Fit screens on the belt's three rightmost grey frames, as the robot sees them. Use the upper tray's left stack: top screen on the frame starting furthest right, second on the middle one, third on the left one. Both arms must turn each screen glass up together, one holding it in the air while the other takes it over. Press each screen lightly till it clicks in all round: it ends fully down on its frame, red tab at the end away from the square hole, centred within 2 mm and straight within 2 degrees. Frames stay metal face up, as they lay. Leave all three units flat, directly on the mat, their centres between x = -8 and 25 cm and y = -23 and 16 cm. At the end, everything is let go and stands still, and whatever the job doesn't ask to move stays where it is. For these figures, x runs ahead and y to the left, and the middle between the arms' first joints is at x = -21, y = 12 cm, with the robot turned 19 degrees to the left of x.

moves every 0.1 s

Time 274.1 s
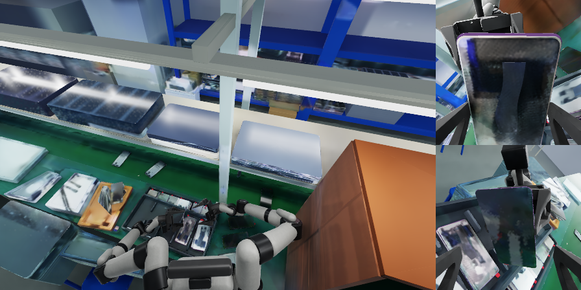C548 R466763357406528481467440573088e573709322 L453771356599495511511571430075e385734289

R489496500501497510500 L503493501493493487490
R489502497500499505500 L503494500496496492490
R490502497500499503500 L503494501498497494490
R493501498 L503494501498498494490
R494502500501500502500 L503496501498498495490
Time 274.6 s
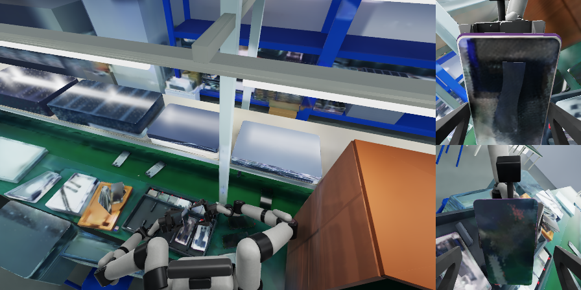C548 R462762355404521479471438573088e571714324 L453769357597485519524564427075e386736287

R495502500 L503496500498498496490
R494503499500499502500 L502496500498498496490
R495502500 L502495500499498495490e501507494
R496502500 L502496500499499496490e502507494
R498502499 L502497499
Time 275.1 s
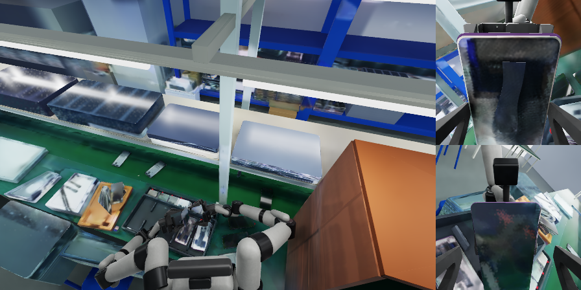C548 R460762355404519479472438573088e569715325 L453769357595481523530560426075e386738286

R500502500 L503496499
L502495500
R500502500 L502496501
R500502500 L501497500
L501498500
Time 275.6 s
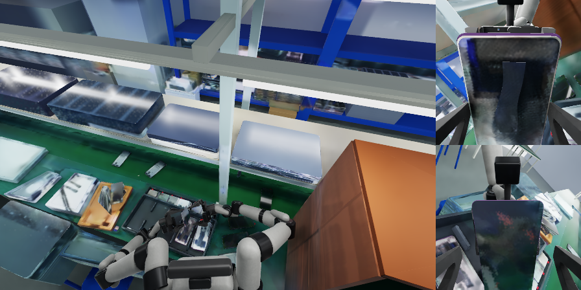C548 R460763355404519479471438573088e569716325 L454768357595480523530561426075e386738286

hold
hold
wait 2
R493502499
R488503499
R489502499
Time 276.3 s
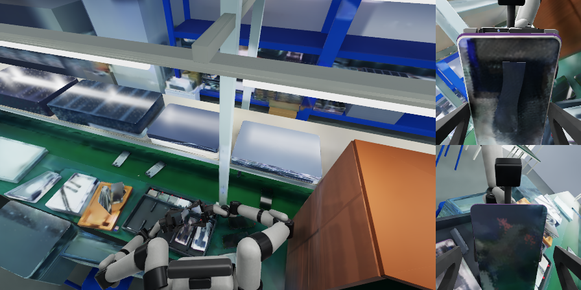C548 R457763354404518478471437572088e568717325 L454768357595480522530561426075e386738286

R491503500
R492504501
R492503500
R494502500
R495503500
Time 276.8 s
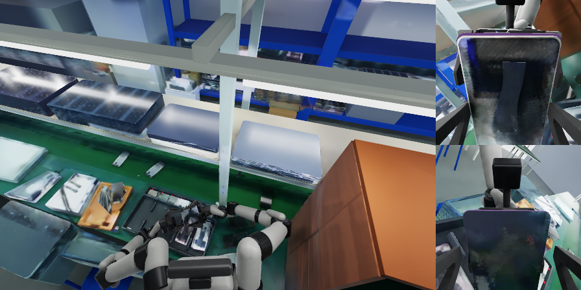C548 R453763354404518478471437572088e566719327 L454768357595480522530561426075e386738286

R496503500
R495503500
R495503500
R496503499
R498503499499500500474
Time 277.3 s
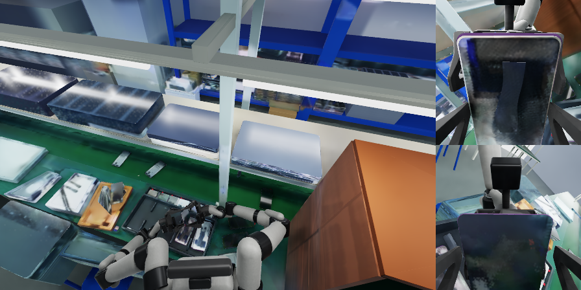C548 R451764354404518478471437572082e565720327 L454768357595480523530561426075e386738286

R499502500499500500474
R500502500499500500486
R500501500500500500488
R500502501500501500488
R500501500499501500488
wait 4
L500500500500500500515
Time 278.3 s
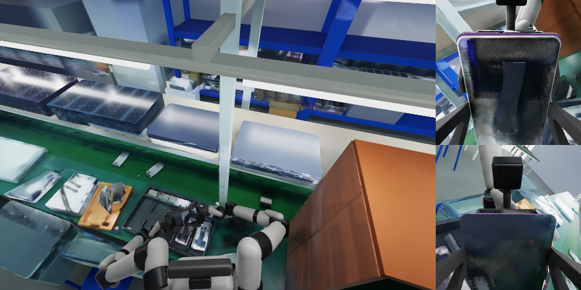C548 R451764354404518478472437572075e565720327 L454768357595480523530560426076e386738286

L500500500500500500515
L500500500500500500512
hold
hold
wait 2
R503499501 L495501499
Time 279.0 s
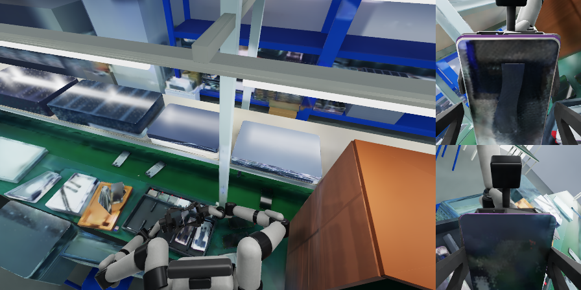C548 R451764354404517479473437573075e565720327 L454768357595480523530561426088e386738286

R506499501 L489502498
R511502500499502492490 L488503498
R515505498497504484490 L492502498
R516504496497505481490 L495499498
R516504498497506482490 L494499499
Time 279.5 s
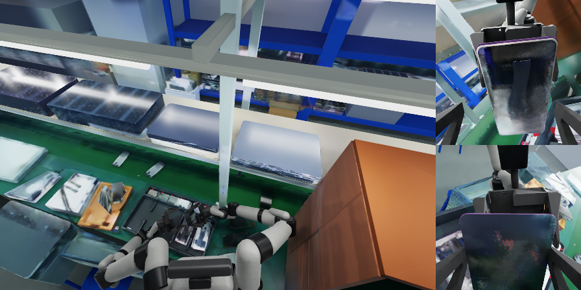C548 R456767354408536484466447578075e569710325 L451768356595479523531560427088e386737285

R516505496497505482490 L494499499
R515505495497505482490 L495499499e498500494
R514504495497505482490 L494500498e498500493
R514505494497505482490 L495500497
R520508491497506482490 L496500497
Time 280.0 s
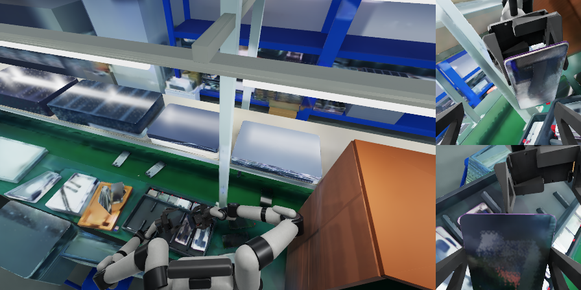C548 R464770351423563491460464584075e572697322 L449767356595479523531560427088e385737284

R525512487498506482490 L495498499
R528516484498506484490 L495498498
R527516482499505486490 L496499498500500501500
R525514483500505488490 L497499498
R523514485501505489490 L497498499
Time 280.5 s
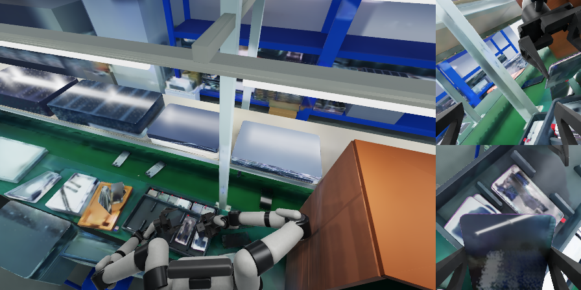C548 R478779343442581496461477589075e574690318 L447766356595479523531561427088e385736284

R524515485501505488490 L496499500
R523515483500505488490 L496499499e498501494
R521515483500504489490 L495499499e498501493
R521517482500505488490 L496500498
R520517482500505488490e493497505 L497501498
